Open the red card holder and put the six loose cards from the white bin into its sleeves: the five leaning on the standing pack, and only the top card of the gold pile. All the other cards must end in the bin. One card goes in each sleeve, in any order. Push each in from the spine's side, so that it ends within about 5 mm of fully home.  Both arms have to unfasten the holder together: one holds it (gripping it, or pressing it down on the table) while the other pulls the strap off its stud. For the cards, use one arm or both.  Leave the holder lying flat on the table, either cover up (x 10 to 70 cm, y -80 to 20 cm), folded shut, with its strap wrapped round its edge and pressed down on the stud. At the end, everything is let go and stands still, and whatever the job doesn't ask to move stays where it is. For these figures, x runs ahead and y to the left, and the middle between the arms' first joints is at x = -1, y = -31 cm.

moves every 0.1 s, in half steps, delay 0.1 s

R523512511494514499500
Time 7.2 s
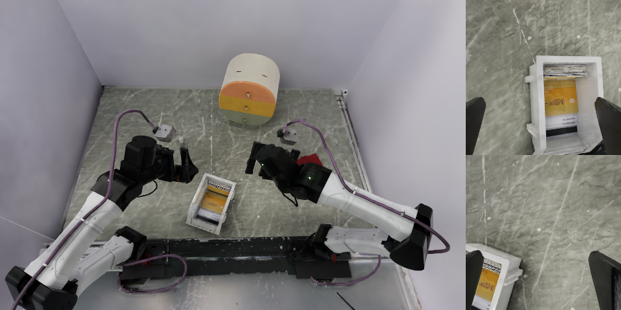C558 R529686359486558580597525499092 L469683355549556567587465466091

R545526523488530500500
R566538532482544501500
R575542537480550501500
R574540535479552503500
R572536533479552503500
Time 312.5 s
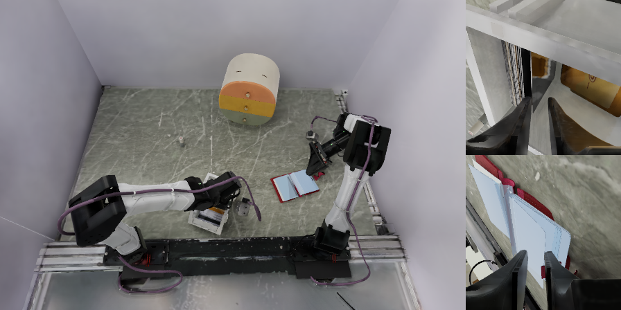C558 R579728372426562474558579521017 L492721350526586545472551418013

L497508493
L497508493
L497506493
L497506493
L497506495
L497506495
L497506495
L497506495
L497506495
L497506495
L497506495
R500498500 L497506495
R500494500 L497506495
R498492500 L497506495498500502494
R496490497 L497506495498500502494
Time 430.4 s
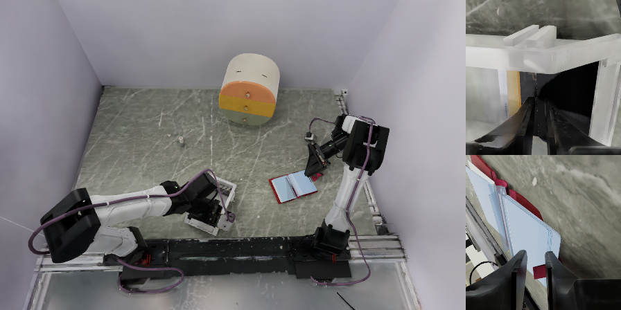C558 R578730371425561473557579520018 L488728328548588501463521409008

L494504499
L494504499
L494504497
L496504497
L496504497
L496502497
L496502497
L496502497
L496502497
L496504499
L498504502
L499506504
L501506506
L501506508
L501506508
L501506510
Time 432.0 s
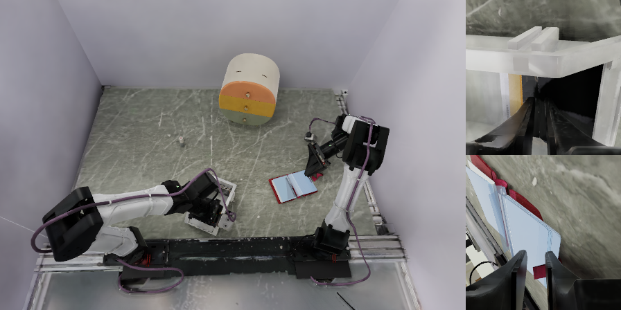C558 R578730371425561473557579520018 L489728329547588501464521409008

L501506510
L499506510
L501504508
L501504508
L501504508
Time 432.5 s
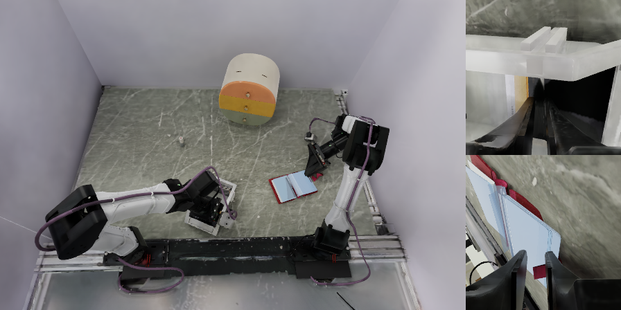C558 R578730371425561473557579520018 L489728330547588501464521409008

L499504508
L499504506
L499502504
hold
hold
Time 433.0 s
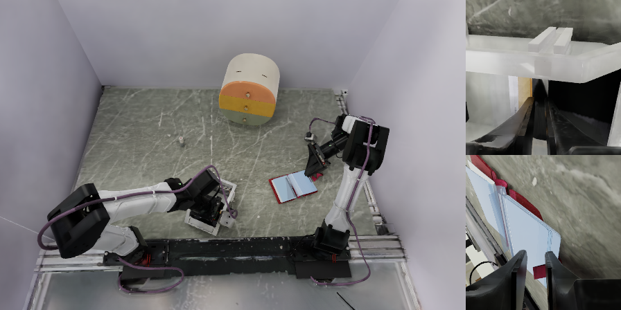C558 R578730371425561473557579520018 L489729331547588501464521409008

hold
hold
hold
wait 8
L500492502
L499484504498500502500
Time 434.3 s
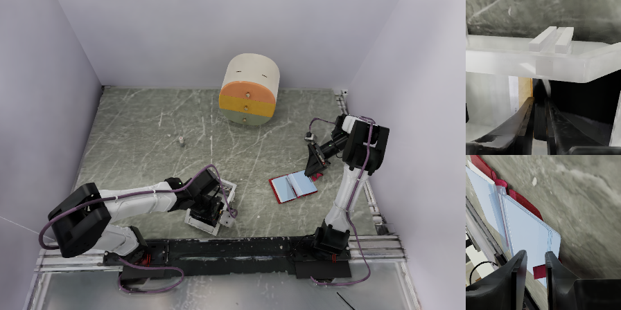C558 R578730371425561473557579520018 L489729331547588501463520409008

L501476506495500503500
L503468508
L509464507496500499500
L515458508497502493500
L515462496495502493500
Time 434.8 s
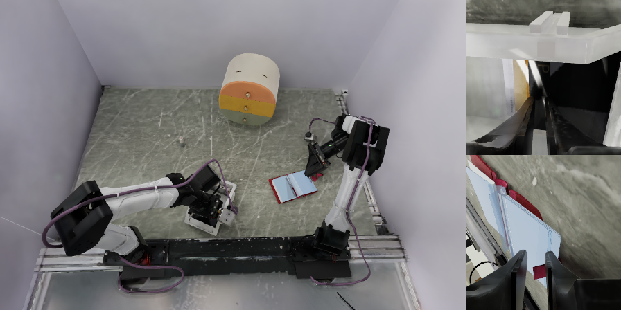C558 R578730371425561473557579520018 L486728331541591497463513408008

L514468486495502491500
L514472476493502491500
L514470472495502491500
L517468480498500488500
L519466479498500488500
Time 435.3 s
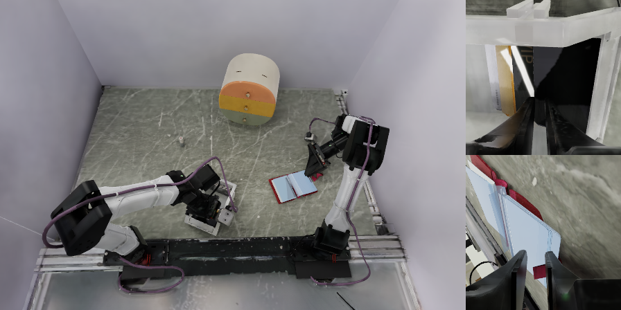C558 R578730371425561473557579520018 L484727327537592491462507408008

L519468481498500486500
L519470479498500488500
L519472481498500486500
L520478487500500486500
L522482491500498486500
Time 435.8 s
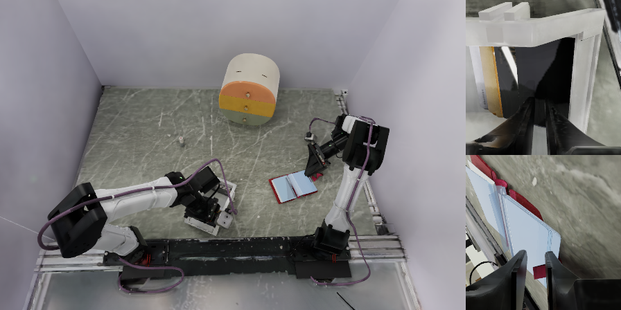C558 R578730371425561473557579520018 L483726325537592489462504408008

L520488491500498486500
L520492491502500486500
L521492493502500486500
L523488495502500486500
L523488495502500486500
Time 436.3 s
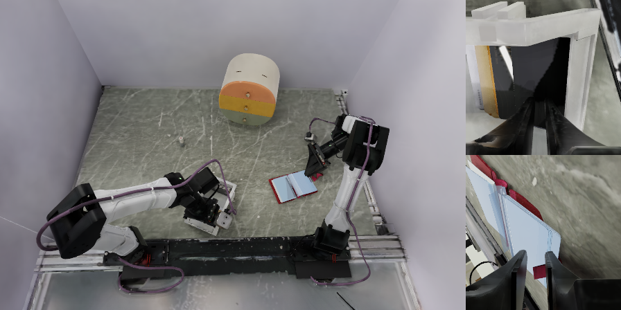C558 R578730371425561473557579520018 L483727324537592489463504407008

L523488495502500486500
L523488495502500486500
L523488495502500486500
L521488495502500488500
L517488496501500490500
L512490500501500492500
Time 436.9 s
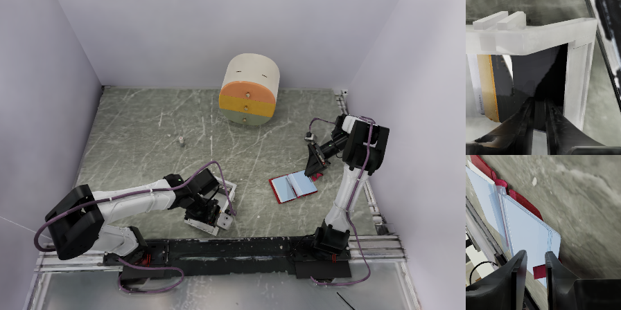C558 R578730371425561473557579520018 L485726323540591489463505407008

L507492505
L503496505
L501498504
hold
hold
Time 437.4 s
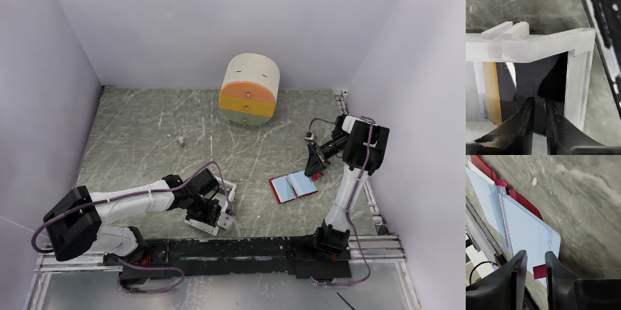C558 R578730371425561473557579520018 L486725323543590489463506407008

hold
L500504502
L500508502
L500512502
L498516502
L497516504
L499514506
L501514506
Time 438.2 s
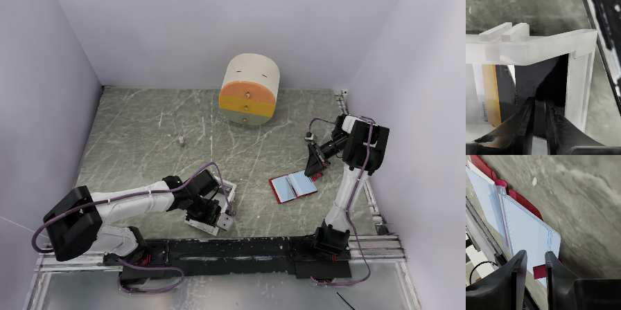C558 R578730371425561473557579520018 L486726323544589490463508407008

L501516508
L499520508
L499520508
L497520508
L495520507497500506500
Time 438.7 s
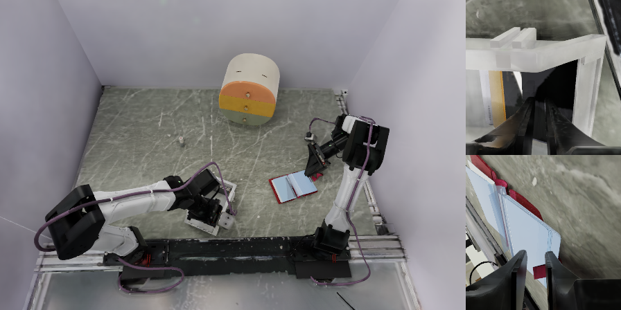C558 R578730371425561473557579520018 L488727325545589491463509407008

L493520505497500506500
L492518503497502508500
L490518501497502508500
L488518498497502508500
L488518498497502508500
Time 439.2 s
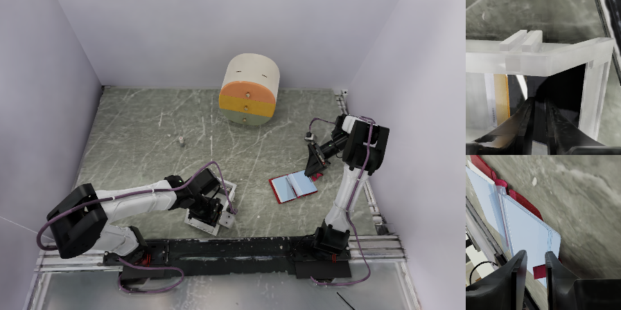C558 R578730371425561473557579520018 L488727325546589491464509407008

L488518498497502508500
L488516498497502508500
L486516496497502508500
L485514494497500510500
L485514494497500510500
L485514494497500510500
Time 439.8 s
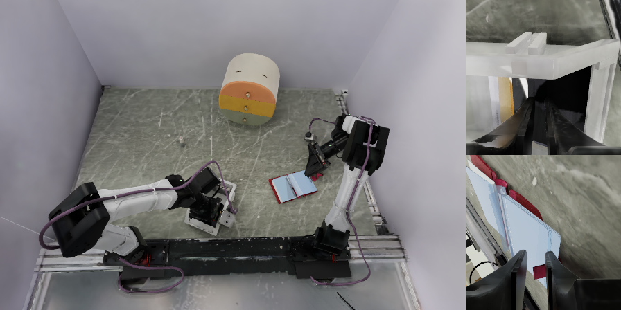C558 R578730371425561473557579520018 L489727326546588491463510408008

L485514494497500510500
L485514492497500510500
L483514491497500510500
L483506491497500510500
L483498491497500510500
L483492491497500510500
L483484491497498510500
L483478491497498508500
L487472494497498508500
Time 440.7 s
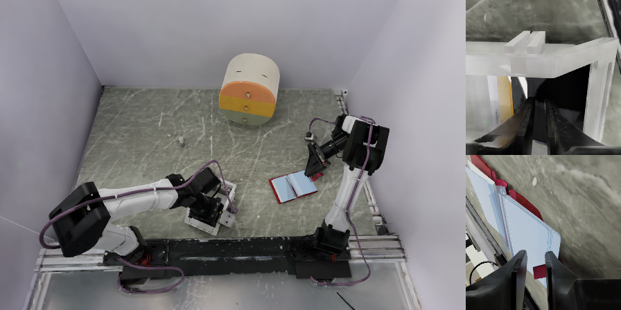C558 R578730371425561473557579520018 L488727325544589489462508408008

L490470497
L494466499
L504472517498498502506
L512478532493498503506
L518486545491498507510
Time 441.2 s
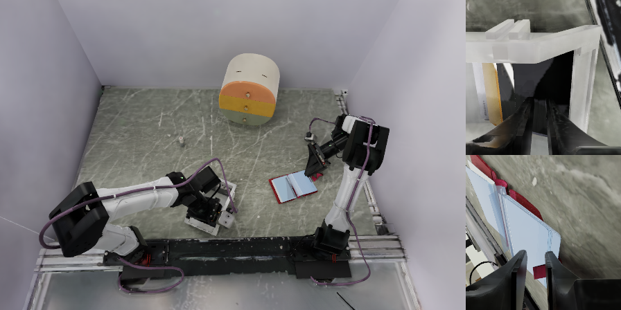C558 R578730371425561473557579520018 L486726326540591486463502407013

L520492543487502508507
L516490527490504503505
L515486520490504501507
L512484516490504501506
L516484518490504501500
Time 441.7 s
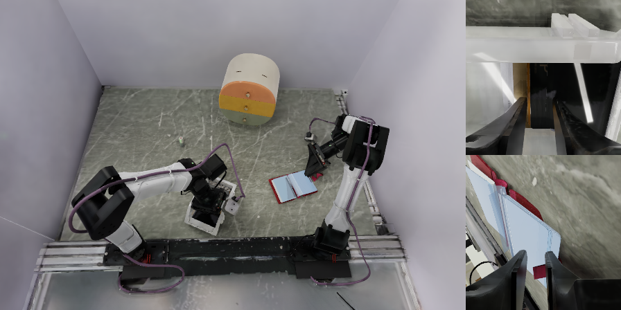C558 R578730371425561473557579520018 L487728332534592479464493407025

L514486518492502501500
L511488510
L510490503
L508494501
L510496503
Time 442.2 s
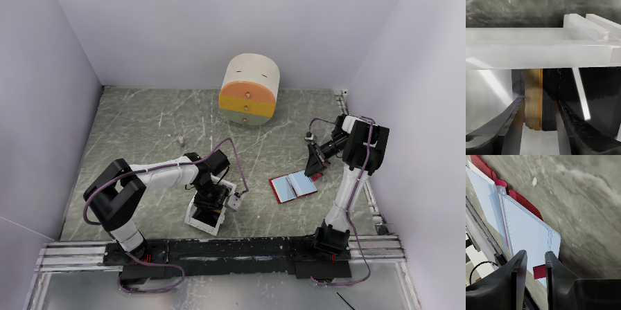C558 R578730371425561473557579520018 L488729334532592476464488408025

L510496503
L510494503501502494500
L510492503501502494500
L510492503501502494500
L510492503
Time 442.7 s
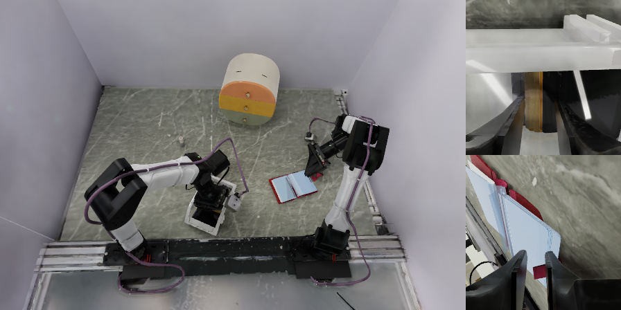C558 R578730371425561473557579520018 L488729334532592476463488408025

L508492503
L508492503
L508492503
L506492503
L506494503
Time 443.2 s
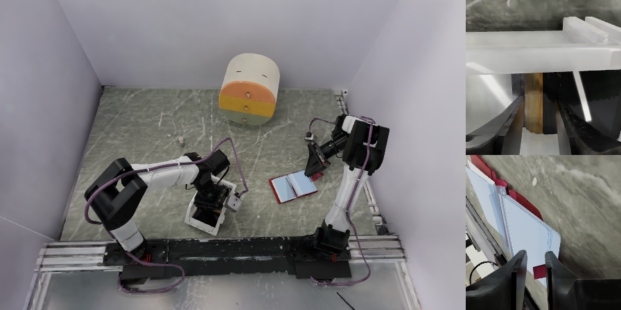C558 R578730371425561473557579520018 L489729333533591475463488408025

L505494505
L505494505
L503494505
L503494505
L504494503
L504494503
L502496502
hold
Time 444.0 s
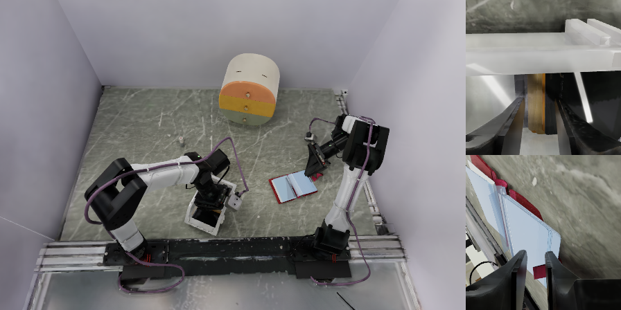C558 R578730371425561473557579520018 L489729334533591475463489408025

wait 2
L498502500
L498504498
L498506498
L498510498
L497512495
L495516495
L493516493
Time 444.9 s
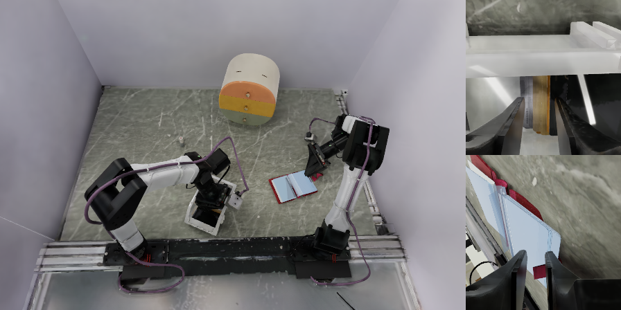C558 R578730371425561473557579520018 L490729335535591476462490408025

L491516491
L490516488
L488516488
L490514488
L491510491
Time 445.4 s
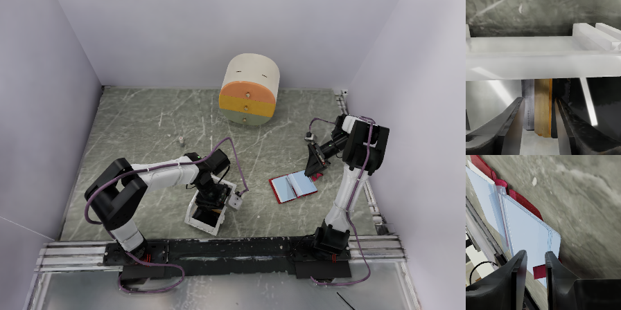C558 R578730371425561473557579520018 L490729335535591477462491408025

L491510493
L491510491
L493508493
L493508493
L493508493
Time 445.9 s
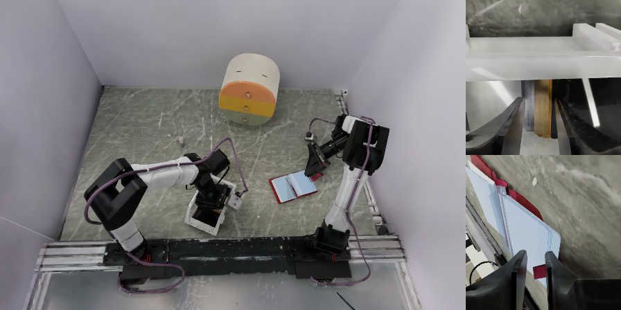C558 R578730371425561473557579520018 L490730335535591477462491408025

L493508493
L493508493
L493508493
L493508493
L493508493
L493508493
L493506493
L495508495
L494508499
L496506501
L497506506
L499506508
L500506512
L502506514
L503506519
L503506519
L501506518
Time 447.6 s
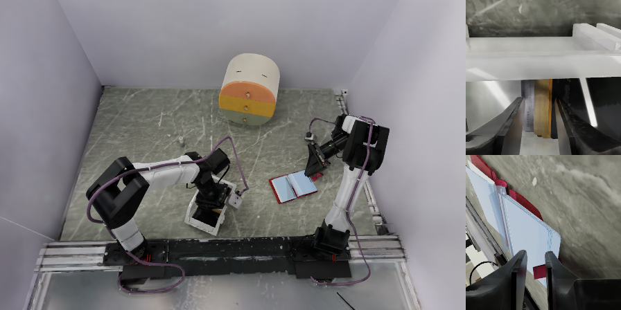C558 R578730371425561473557579520018 L490730335535590475463489408025

L502506516
L502506516
L504506517
L504506517
L502506516
L502506516
L502506516
L502506516
L502506516
L502506516
L502506516
L503506519
L503506521
L505504523
L505504525
L506504527
L506504527506500503500
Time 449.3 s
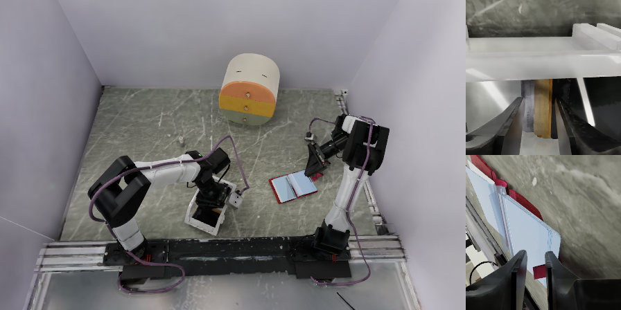C558 R578730371425561473557579520018 L490730335535590473463487408025

L506504527508500501500
L506504527508500501500
L506504527508500501500
L506504527508500501500
L506504527508500501500
L506504527508500501500
L506504527508500501500
L506504527508500501500
L506504527508500501500
L506504527508500501500
L506504527508500501500
L506504527508500501500
L506504527508500501500
L506504527508500501500
L506502529508500501500
L506502529508500501500
L506500529508500501500
L508500529508502501500
L508498529508502501500
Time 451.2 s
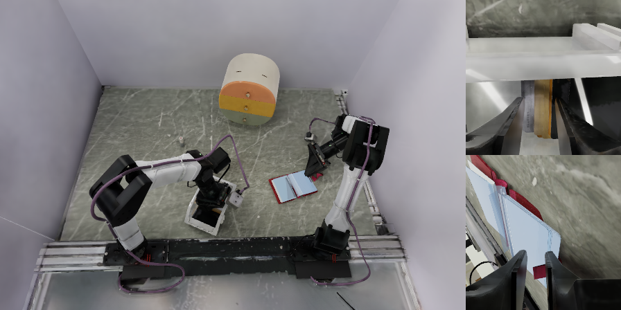C558 R578730371425561473557579520018 L490730335534590472463485408025

L506498529510502499500
L506498529510502499500
L506498529510500499500
L506498527510500499500
L506500525510500499500
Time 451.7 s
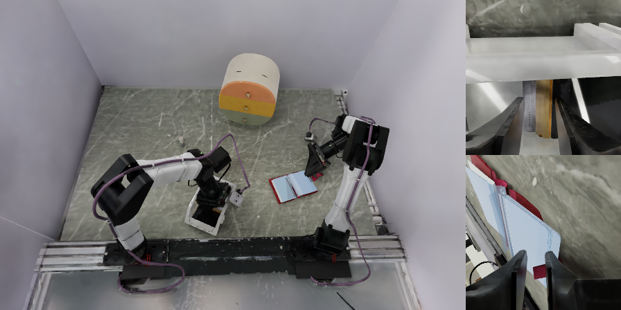C558 R578730371425561473557579520018 L491730336534590473463486408025

L505500519508500499500
L504500515506500499500
L503500510
L501500504
hold
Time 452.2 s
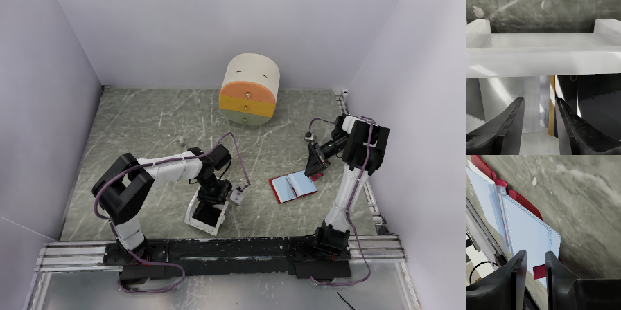C558 R578730371425561473557579520018 L491730339534591477463490408025

L499498490
L498496488
L498496486494500501500
L498496486
L498496486
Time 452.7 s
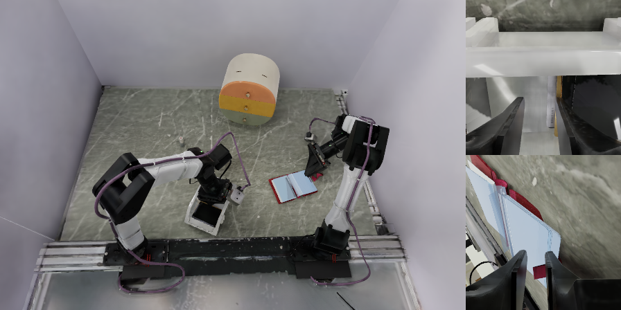C558 R578730371425561473557579520018 L491730340534591478463492408025

L498496486
L500496488
L501496490
L503496494
L505496497
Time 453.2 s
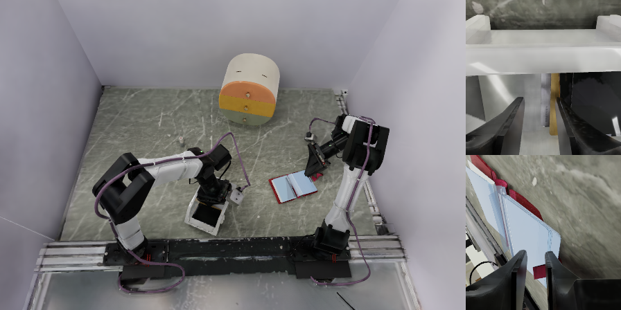C558 R578730371425561473557579520018 L490730339533591476463489408025

L504496501
L504496501
L504498503
L506498503
L503498505
L503498505
L503498505
L504498503
L504498503
hold
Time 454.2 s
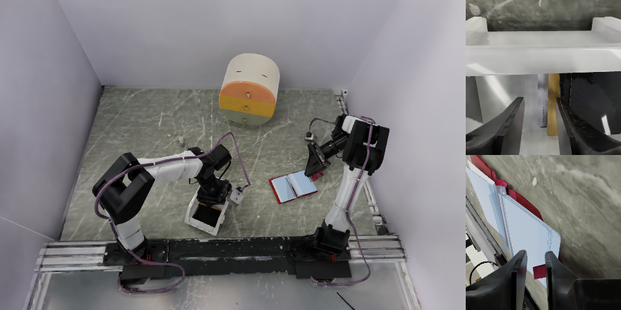C558 R578730371425561473557579520018 L491730339533591475463488408025

hold
L502492502
L502484502
L499482496500500500506
L494482489496500499506
L487488478492500501513
L486490474492500501509
L484492471492500503506
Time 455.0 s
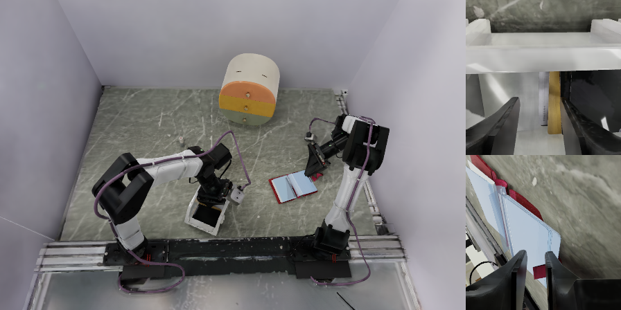C558 R578730371425561473557580520018 L491728338534590474463488408038

L482496469492500503509
L479500467489500505509
L477502464489500505507
L477504464489500505500
L476504468491500505500
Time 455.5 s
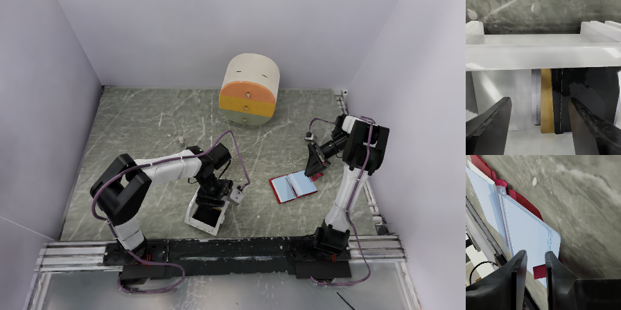C558 R578730371425561473557580520018 L491727336535590472464486408047

L480504473491502505500
L481504477493502505500
L481504477493502505500
L483504479495502505500
L484504482495502503500
